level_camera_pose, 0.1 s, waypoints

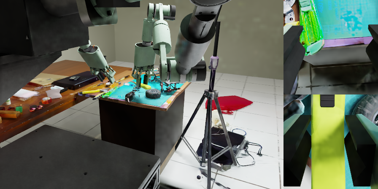R 1 337 1051, -10 96 25, 89 -3 46, 24. L -162 321 1055, 29 82 50, 87 -1 -50, 46. Camera 422, 0 35 94, 100 0 0
R500584513490596525589497546024 L460580514529582550587499450046

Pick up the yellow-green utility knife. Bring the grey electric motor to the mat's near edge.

R489586517498594534599497513000 L441578523528582550588500452048
